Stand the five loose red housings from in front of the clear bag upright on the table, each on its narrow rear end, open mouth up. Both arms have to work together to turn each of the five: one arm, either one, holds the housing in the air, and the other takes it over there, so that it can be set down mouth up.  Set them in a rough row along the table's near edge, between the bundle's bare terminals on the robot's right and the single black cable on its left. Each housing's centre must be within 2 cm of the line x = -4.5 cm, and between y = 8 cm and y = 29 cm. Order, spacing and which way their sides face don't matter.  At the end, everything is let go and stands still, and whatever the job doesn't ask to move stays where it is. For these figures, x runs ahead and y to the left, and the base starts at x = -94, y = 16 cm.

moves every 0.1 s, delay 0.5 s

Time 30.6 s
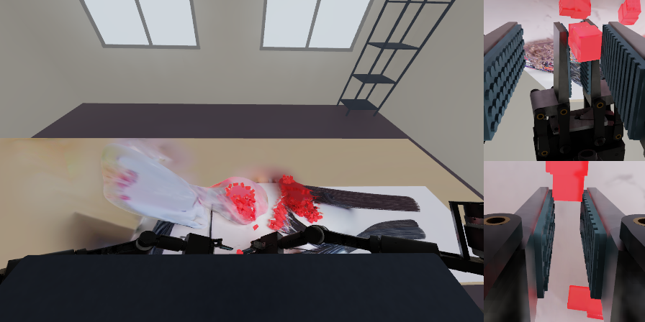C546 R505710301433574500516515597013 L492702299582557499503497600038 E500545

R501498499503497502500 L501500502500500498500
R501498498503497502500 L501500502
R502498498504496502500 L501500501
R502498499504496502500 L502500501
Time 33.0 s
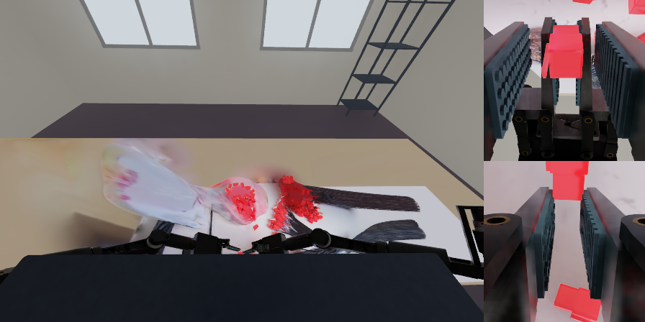C546 R507708299427568499499500600013 L500703299584554496503502600031 E500545

L500500500500500500494
L500500500500500500495
R500500500500500500524 L500500500500500500494
R500500500500500500524 L500500500500500500495
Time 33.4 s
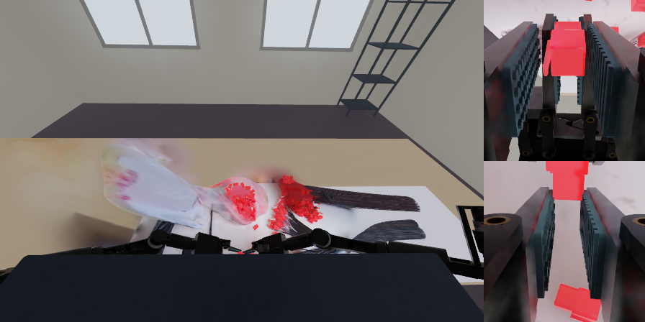C546 R507708299427568499499500600013 L501703299584554496503502600020 E500545

R500500500500500500519 L500500500500500500495
R500500500500500500505 L500500500500500500507
R505502501501500499500 L500498499500500501500
R510504502 L499495498500500502500
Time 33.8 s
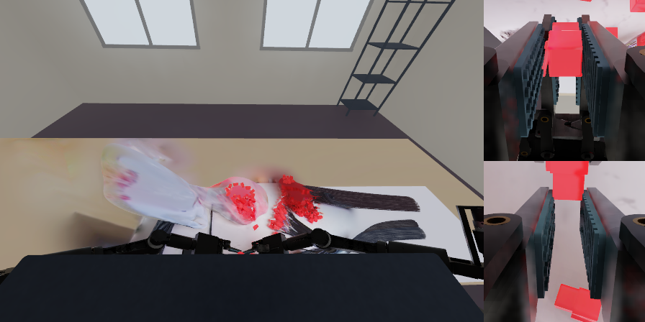C546 R507708299427568499499500600015 L501703299584554496503502600018 E500545

R510503506503498497500 L504497497500500504500
R508502511505498495500 L509502497500500506500
R506501514506497494500 L512503497501500506500
R505500514506497494500 L513502496502500506500
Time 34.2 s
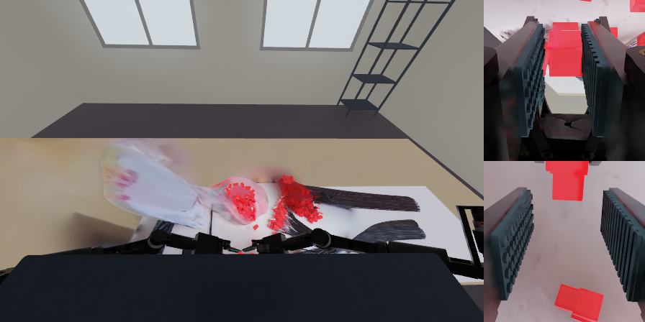C546 R507708299427568499499500600035 L501703298584554496503503600018 E500545

R504499514506497494500 L512503496501500506500
R504499514505497495500 L513503496501501505500
R503499514505496495500 L513503496501501506500
R503499514505496494500 L513503496501500506500
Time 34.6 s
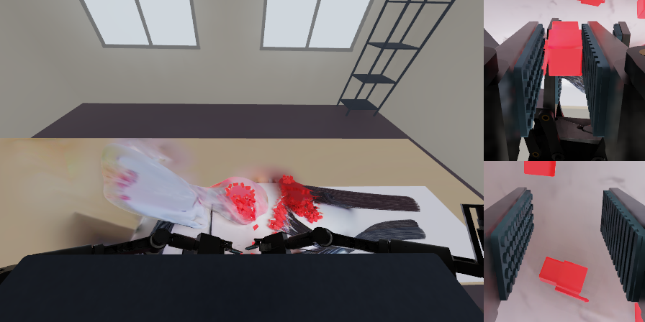C546 R512709303432573502497494600035 L504703297579561496502504600018 E500545

R503499515506496494500 L512503497502500506500
R504499515506497494500 L512503496501501506500
R504499514505497494500 L513502496501501505500
R503499514505496494500 L513502496501500505500
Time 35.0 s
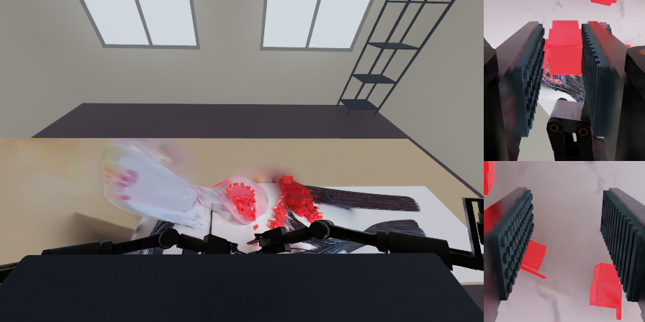C546 R513709308437577504492488599035 L508704296574567497501504600018 E500545

R503499514505496495500 L512503496501500506500
R503499514504496495500 L512503496501501506500
R503499513504497494500 L512502496501501506500
R503499513504497494500 L511502497501500506500
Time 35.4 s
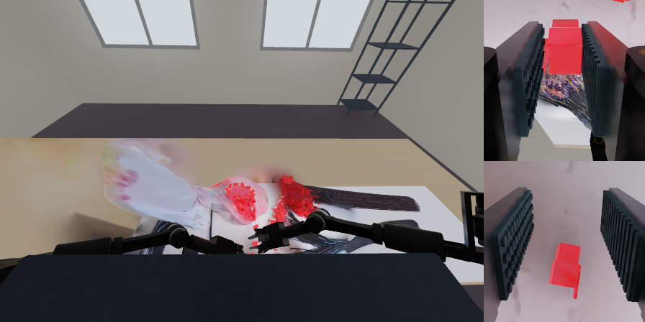C546 R515709315444583508486481597035 L514706294568574497500504600018 E500545

R503499512504496494500 L510502497501500506500
R502499511504496494500 L508502497501500506500
R501499509504496494500 L508501498501500505500
R502500508504497494500 L507502498500500505500
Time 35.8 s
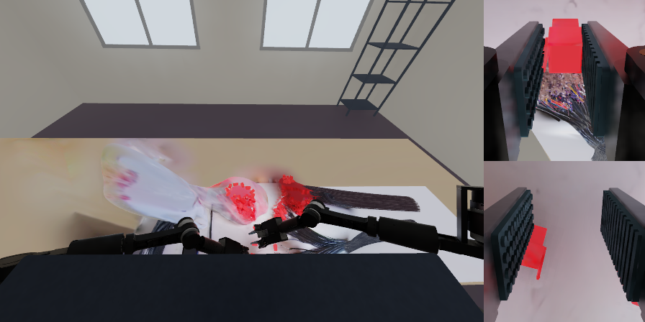C546 R517709320451587511479477595035 L519707292561579498499503600018 E500545

R502500507504497494500 L506502498500500506500
R501500507504496494500 L506501498500500506500
R501500506504496493500 L506501497501500506500
R501500505503496493500 L505501497501500506500
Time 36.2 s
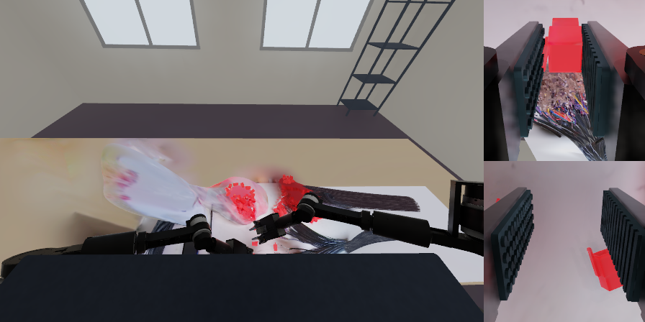C546 R518709325458590513472474592035 L522708291554584499498502600018 E500545

R500499505503496494500 L504501498500500506500
R501500505503496494500 L504501498500499506500
R501501505503496494500 L504501497500499506500
R501500504503496494500 L504501497501500505500
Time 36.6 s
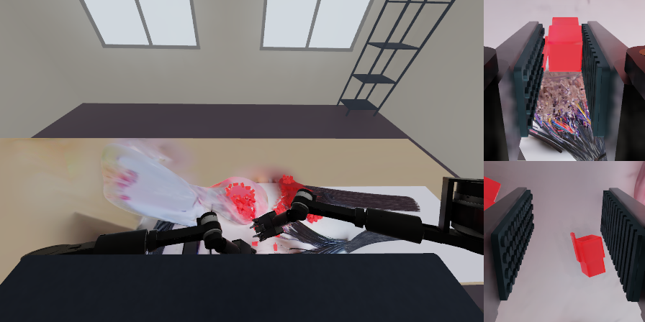C546 R519709328466593516465471589035 L524709290546589499497502600018 E500545

R500500502502498496500 L503501498
R500501502502498497500 L502501498500500503500
R501501503502497496500 L501502498500499504500
R501501503501498496500 L502501498500500504500
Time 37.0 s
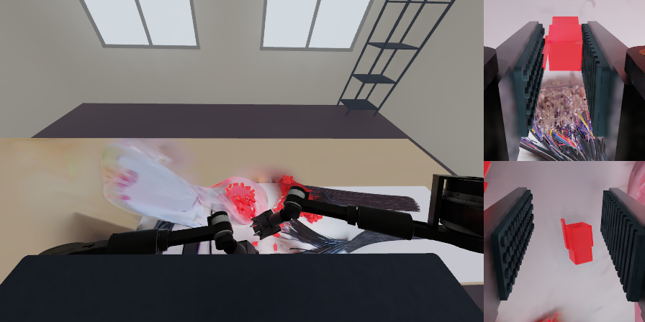C546 R519709329473594518458471586035 L525710289539592500496502600018 E500545

R501501502501498496500 L501501498500500504500
R501501502502498496500 L501501497500500503500
R500501502502498497500 L501502498500500503500
R500501501501498497500 L500502499
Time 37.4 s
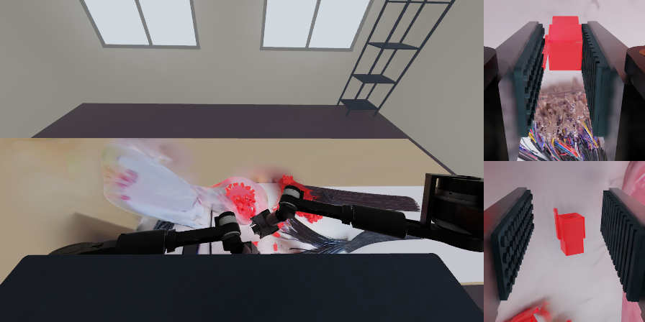C546 R520709331478595521453471583035 L526711289533594500496501600018 E500545

R501501501 L501501498500500501500
R501502501 L500501498
R501502501 L500501497500499501500
R501502501 L500502498
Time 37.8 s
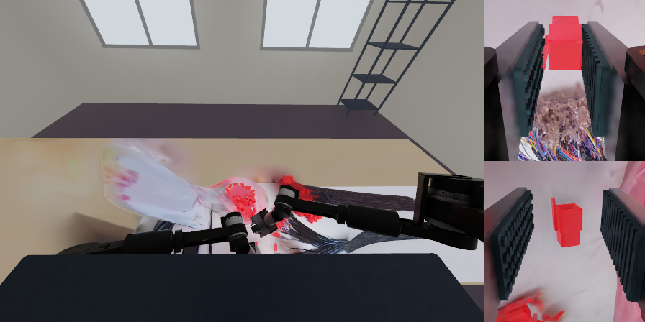C546 R520710332483596523449472581035 L526711288528596501496501600018 E500545

hold
L500501499
R500501501 L500501498
R501502501 L500502498
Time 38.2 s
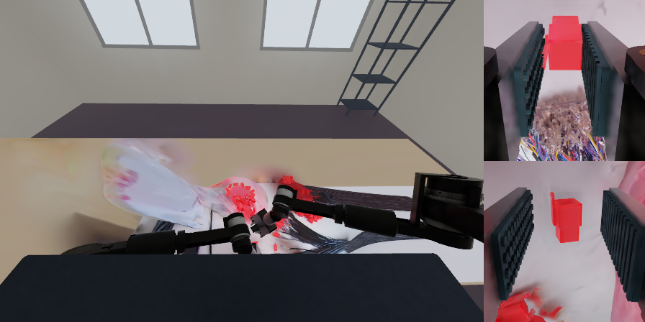C546 R521710333485596523448473581035 L526712287526596501495500600018 E500545

R501502501 L500502498
R501501501
hold
hold
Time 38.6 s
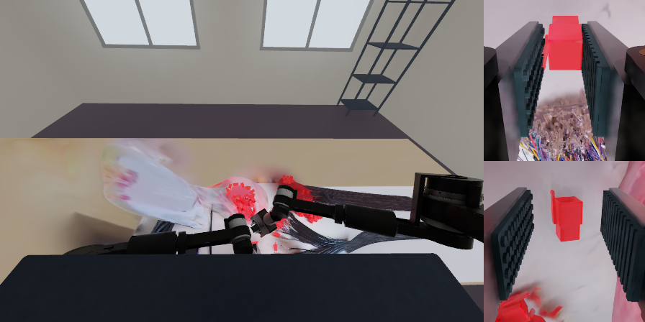C546 R522711333485596523447473581035 L526712287526597501495500600018 E500545

hold
hold
R502504503 L501502495
R505508506 L501503491
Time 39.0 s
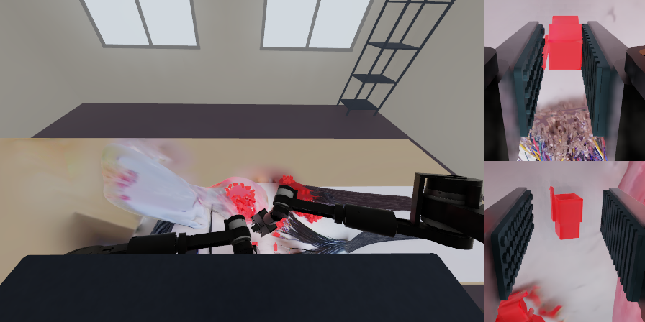C546 R522711333485596523447473581035 L526713286526597501495500600018 E500545

R507510507 L501504489500500499500
R506510507500499500500 L501505489500500498500
R508513508 L500506492
R508516510 L500507496
R500500500500500500500 L500500500 B500500500
R500500500500500500500 L500500500
R496504504
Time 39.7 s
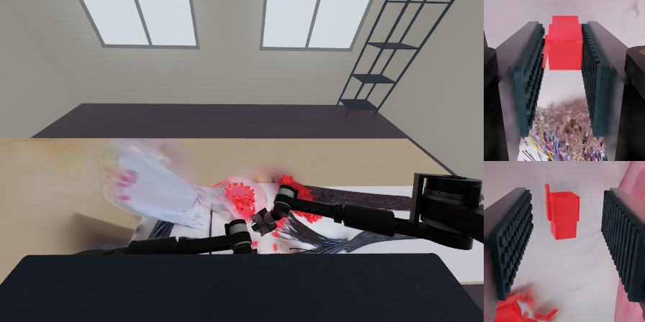C546 R522713335483596523446472579037 L527714282527596501495500600018 E500545

R498501501
hold
hold
hold
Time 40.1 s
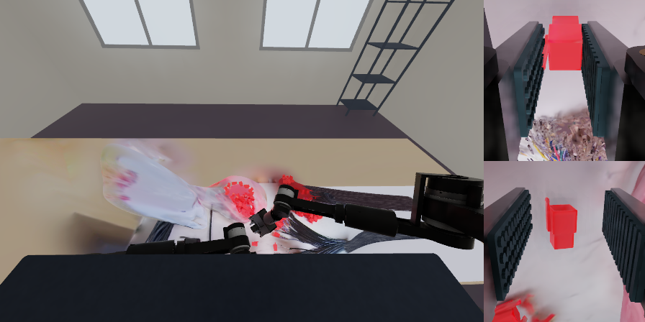C546 R521711334483596522445472579037 L527716281527596501495500600018 E500545

hold
R502499497 L500501500
R504499493 L500502499
R505499493501494498500 L500503499
R505499495503487497500 L500503499
R505500497504484497500 L499502500
R505500498504483496500 L499502500
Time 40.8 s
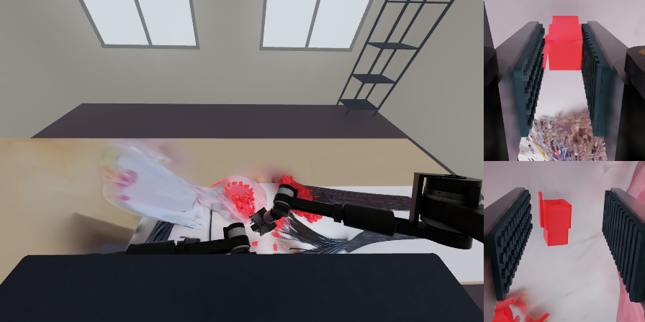C546 R520712334482596522445471578037 L527716281527596501495501600018 E500545

R504499499504483496500 L500502499501500500520
R504499499504483496500 L500501499501500500520
R504500499504483495500 L500500500500500500516
R503500499504483495500
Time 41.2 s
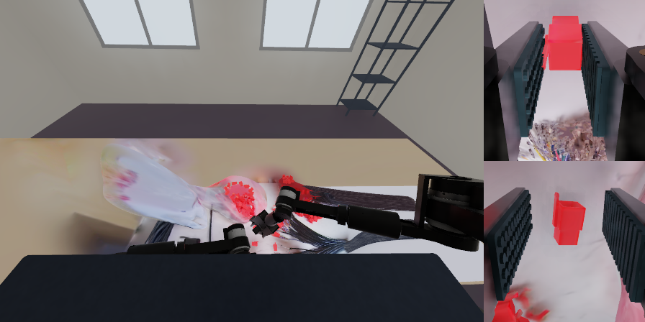C546 R522711332482596523434471570037 L526717281527596501494501600018 E500545

R503500500504483496500
R504500500504483496500
R504500500504483496500 L500495500
R503499500504483496500 L499489500
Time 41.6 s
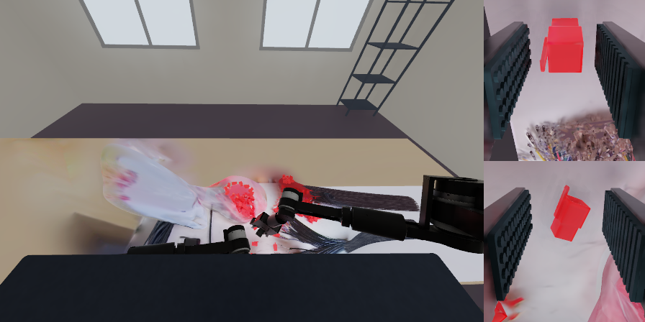C546 R523711331482595524417472548037 L527717280527596502495500600034 E500545

R503500500504483495510 L499487500
R503500500504483495510 L499488501
R503500500504483496508 L499488501
R504500500504484496500 L498488501
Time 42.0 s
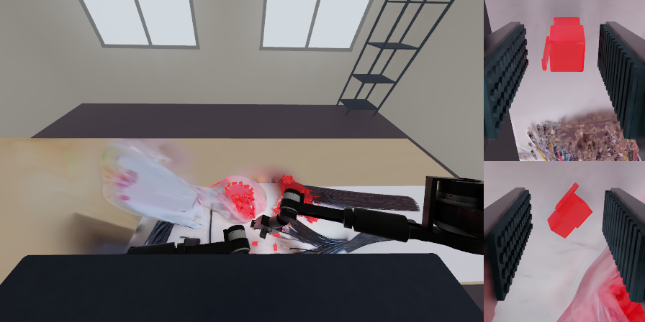C546 R525711331482595525405477519037 L527717280528596502495500600036 E500545

R503500500502491497500 L498492501
R502501501502492497500 L498494502
R501501501503489497500 L497493502
R501501501503489497500 L497493502
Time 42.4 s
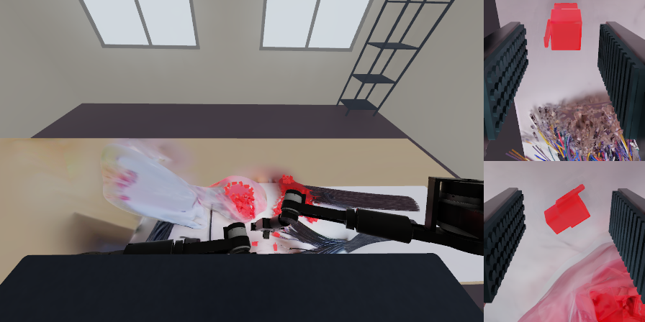C546 R526711331481595526402483491045 L527711280528596502495500600036 E500545

R501501501502490497500 L496494502
R501501501502491498500 L495495502
R500501501502492498500 L495496503
R501501501502493498500 L496497503
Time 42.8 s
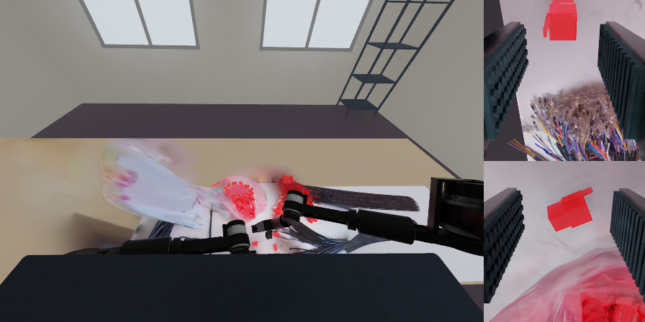C546 R527711331481595527404488475045 L526708281528596502495500600036 E500545

R500500501501495499500 L497498502
R500501501501496499500 L497498501
R500501501502495498500 L497498501
R500501500502494498500 L497498502
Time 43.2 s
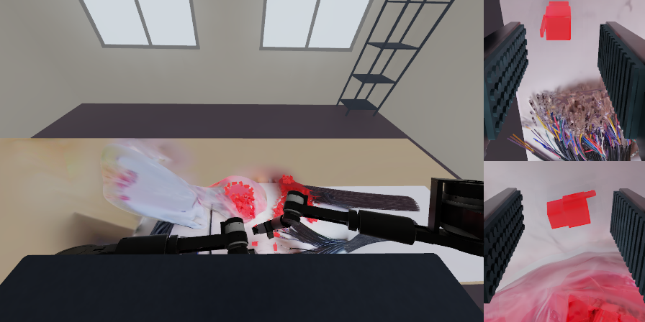C546 R527711332481594527408493461045 L524706282528596502495500600036 E500545

R500501500501495499500 L497498502
R500500500501496499500 L498498501
R499500500501496499500 L498499501
R500501500500497499500 L498499501
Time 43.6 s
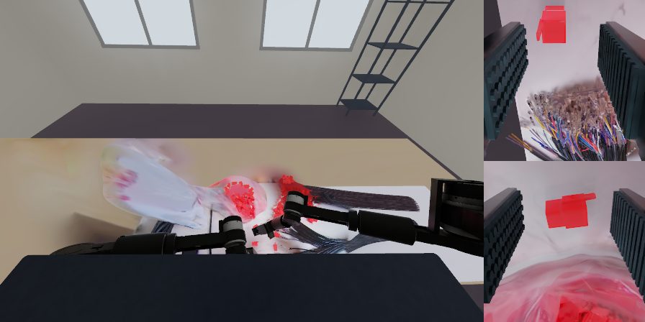C546 R527712332481594528411496454045 L523705282528596502495500600036 E500545

R500500501500497499500 L498499501
R500501501
R499502501
R499502501501499499500
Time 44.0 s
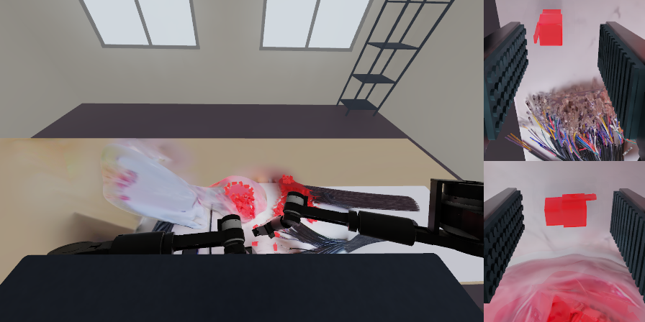C546 R527712332481594528415498447045 L522704283528596502495500600036 E500545

R499501501
R499501502
R499502502
R499502501
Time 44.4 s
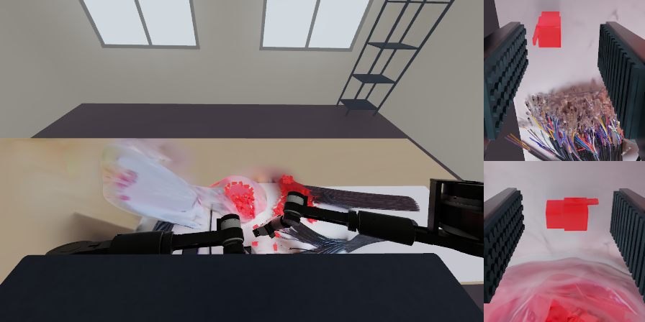C546 R527712332481594528416499445045 L521704283528596502495500600036 E500545

R499502501
hold
hold
hold
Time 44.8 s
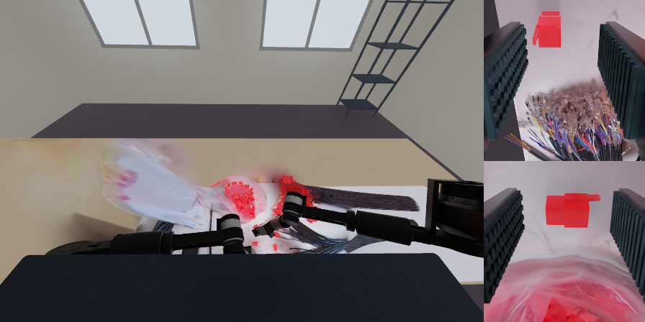C546 R527713333482594528417500445045 L521704283528596502495500600036 E500545

hold
hold
R497501504
R494502508
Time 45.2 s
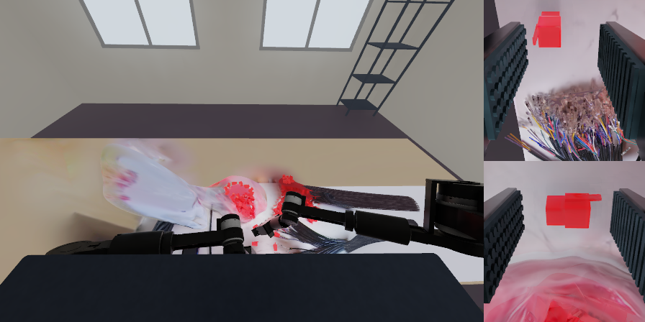C546 R526713334482594528417500445045 L521704283528596502495500600036 E500545

R493504509
R493506509
R494508506
R496509505
R497509503500500500495
R498507502500500500495
R498506502500500500495
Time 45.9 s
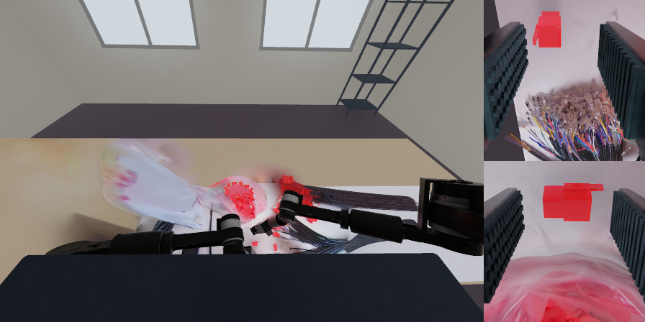C546 R524716337482594528417501444045 L521704283528596502495500600036 E500545

R498505502
R499503501500500500494
R499502501500500500495
R499501500500500500494
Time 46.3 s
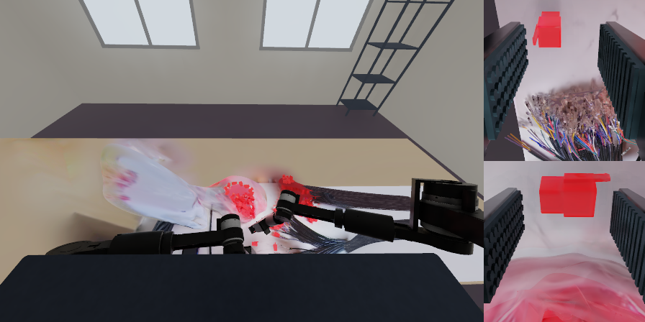C546 R523719339482594528417501444041 L521704283528596502495500600036 E500545

R500501500500500500494
R500500500500500501495
R500500500500500500494
R501500500500500500494
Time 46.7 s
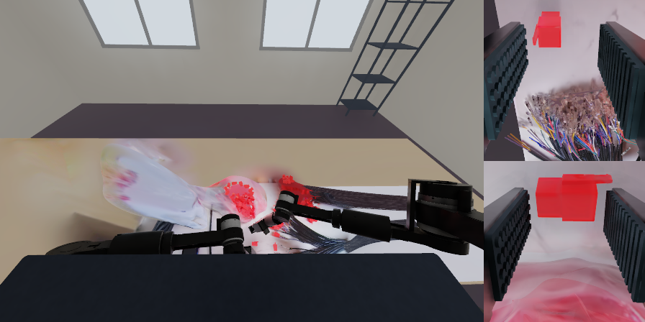C546 R522720339482594528417501445033 L521704283528596502495500600036 E500545

R501500500500500500495
R501496497500501500495
R503492494500503500507
R506494492500506500500
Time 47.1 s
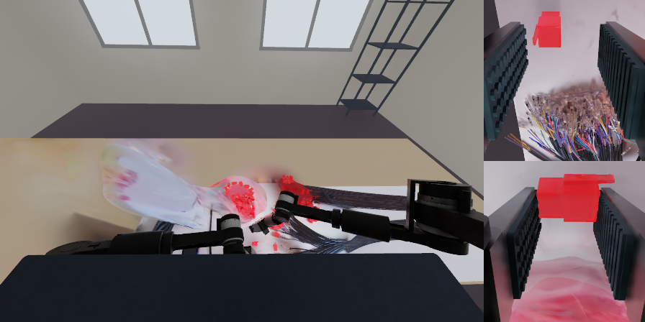C546 R522720339481594529417500444028 L521704283528596502495500600036 E500545

R509498490500508500500
R506500493500505500500
R506500493500505499500
R507500490500508500500
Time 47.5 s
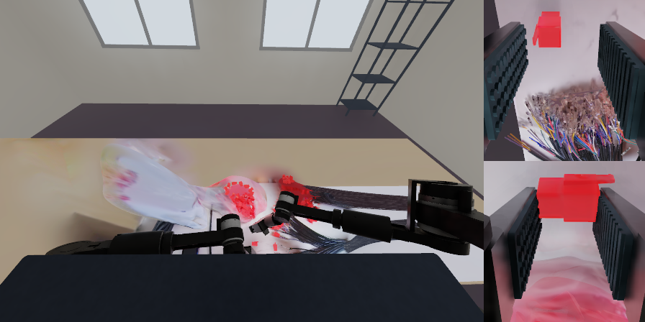C546 R522719338481594528416500445027 L521704283528596502495500600036 E500545

R504500493500505500500
R506501493500505500500
R508500490500508500500
R506500492500505499500
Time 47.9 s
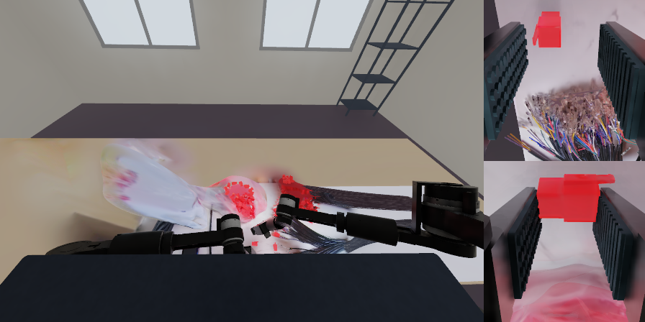C546 R525718335485594530411500455027 L521704283528596502495500600036 E500545

R504501493500504500500
R506503491500506500500
R505504494500504500500
R502504498
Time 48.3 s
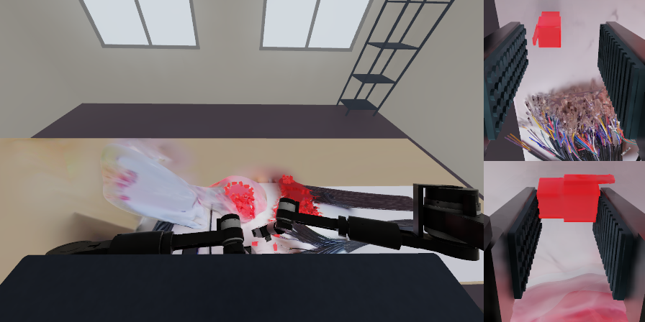C546 R527718331488594532407500464027 L521704283528596502495500600036 E500545

R501503499
R501503499
R501502499500500500514
R500501500500500500510
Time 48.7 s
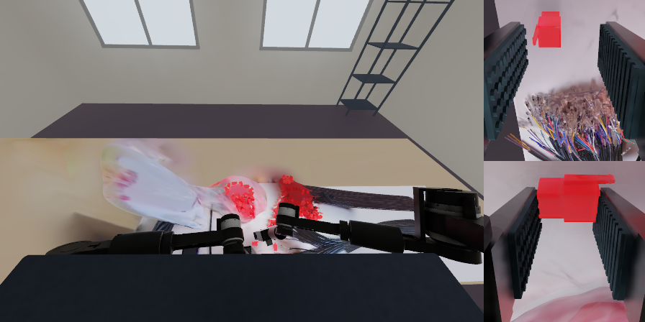C546 R529719328490594532404500471027 L521704283528596502495500600036 E500545

R500500500500500500507
hold
hold
hold
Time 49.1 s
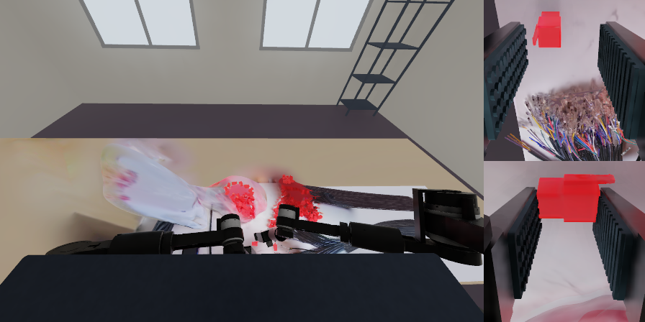C546 R530720328490594532404500471029 L521704283528596502495500600036 E500545

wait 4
R500494500
R500489500
R500487501
R500487501
R500489500498505501500
R500491500497511503500
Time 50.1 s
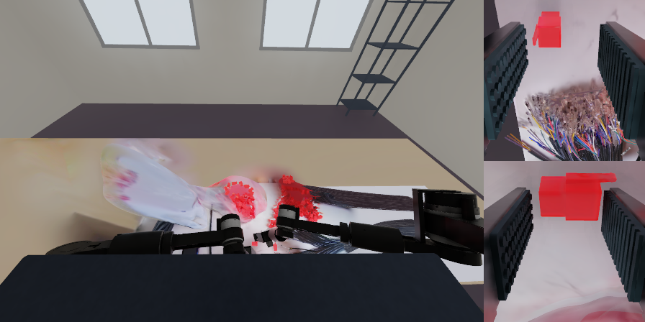C546 R530720327490594532404500470036 L521704283528596502495500600036 E500545

R499493500496514504500
R499494499495516504500
R498494499495517503500
R497495499495516503500
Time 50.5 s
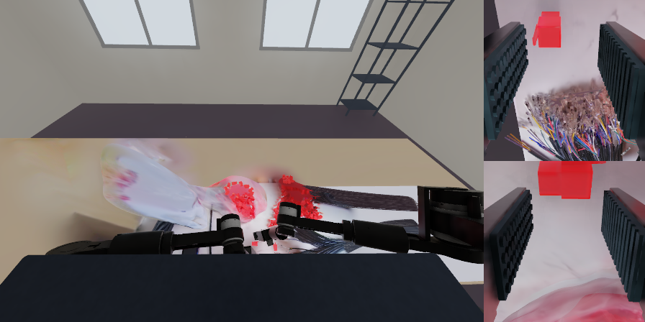C546 R530714327490594532404499474036 L521704283528596502495500600036 E500545

R496496499495516504500 L497500504500501496500
R497496499495517503500 L493500507500501492500
R497497499495516503500 L490501509500500491500
R496497499495516503500 L491501508500500491500
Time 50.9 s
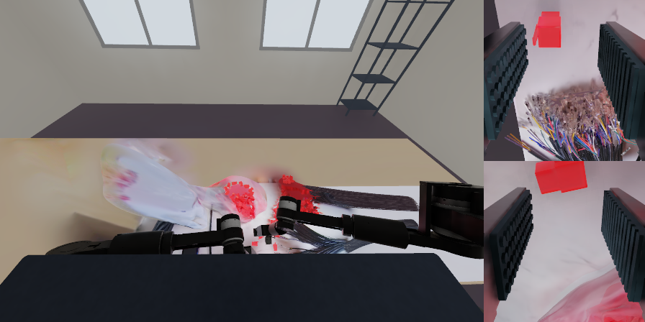C546 R529712327492596527400493498036 L521704283528596502495500600036 E500545

R497498499495517502500 L492501506500500492500
R497498499495517502500 L493501506500500492500
R497498499495517502500 L494501505500501491500
R497499499496517502500 L494501505500500491500
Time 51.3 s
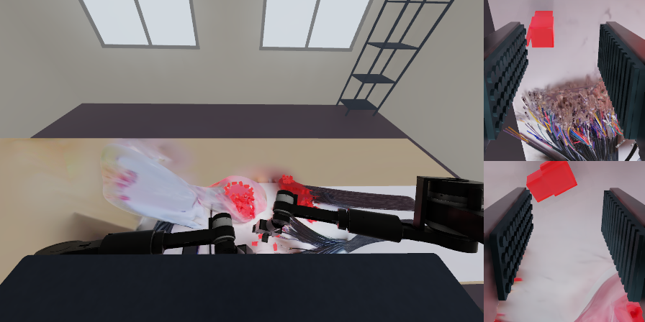C546 R528710326493597522403488523036 L519703285536593502496500600036 E500545

R496499499496517501500 L495501504500500492500
R496499498495517501500 L496500504500500492500
R496499498495517501500 L496500504500500491500
R497499499496517501500 L496501503500500491500
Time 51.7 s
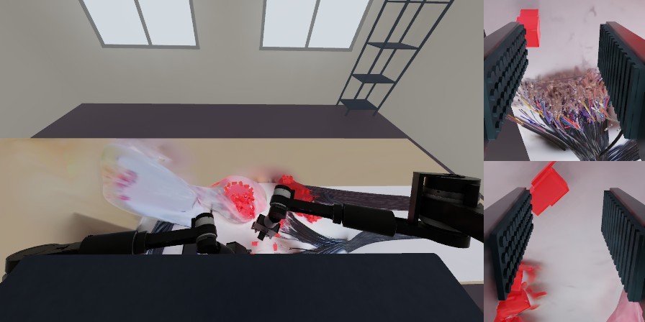C546 R527710326495599516413488549036 L517704288548588501497500600036 E500545

R497499498496517501500 L495501503499500492500
R497499498496516500500 L495501503499500492500
R498500499498509500500 L497501503499499495500
R498501500498508500500 L497501502499499496500
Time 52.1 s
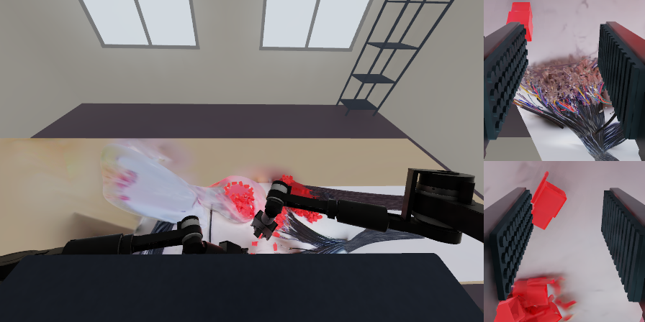C546 R526709325497599510429491570036 L516703289559581501498500600036 E500545

R500502500497512500500 L498500502500500494500
R499501499497511500500 L497501502500499494500
R500501499498510499500 L497501502499499495500
R501501500498510499500 L498500501499500495500
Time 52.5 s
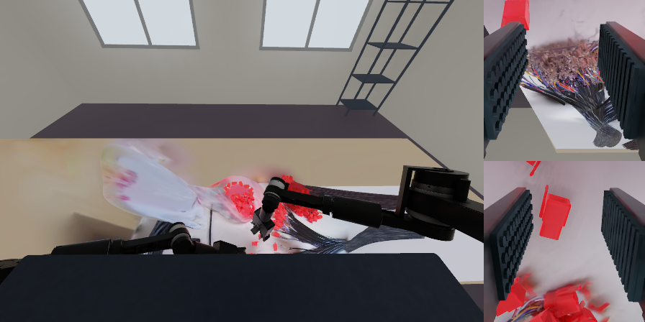C546 R525709324498600506446494584036 L514704290567574501498501600036 E500545

R501501500498509500500 L498500501499500496500
R501501501498507500500 L498501502499499496500
R501501500499503500500 L499500502500499496500
R501501500 L498500501499499496500
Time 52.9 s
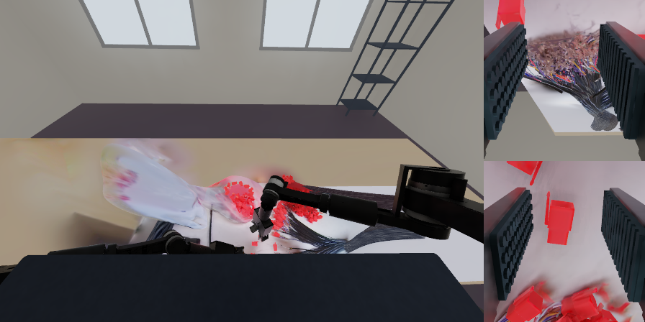C546 R525710324499600502459497591036 L514703291573568501499500600036 E500545

R501502500 L498500501500500496500
R501502501500501500500 L498501502499500496500
R501502501 L498501502499500496500
R502502500 L498500501499499495500
